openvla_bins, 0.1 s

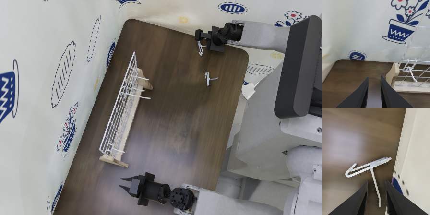R 209 -284 1515, -34 4 94, 11 -99 8, 29. L -125 250 1126, -90 -14 42, 25 -94 22, 19. Camera 1431, 0 -25 -97

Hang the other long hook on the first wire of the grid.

128 129 131 128 128 128 84 128 128 128 128 128 128 55
